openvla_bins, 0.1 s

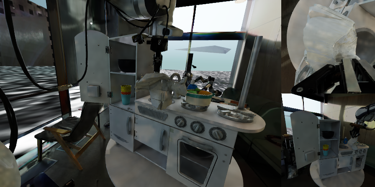R 74 -86 547, -2 88 48, 16 -47 87, 11. Camera 660, 3 -97 -24

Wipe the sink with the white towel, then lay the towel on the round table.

128 127 128 128 128 127 0
